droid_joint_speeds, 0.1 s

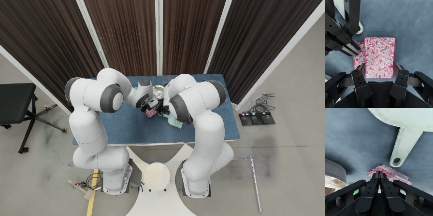R joints 31 21 -5 -140 115 148 -29, 435 15 33, 24 63 -73, -97 21 -14, 1. L joints 1 17 -19 -143 16 159 60, 432 85 33, 0 1 -100, -67 74 1, 58. Camera -158 -40 1133, 48 2 -88, 4 -100 0

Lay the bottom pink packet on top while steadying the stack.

[0.00, 0.00, 0.00, 0.00, 0.00, 0.00, 0.00, 1.00, -0.06, 0.07, 0.04, 0.05, 0.04, 0.02, -0.05, 0.53]
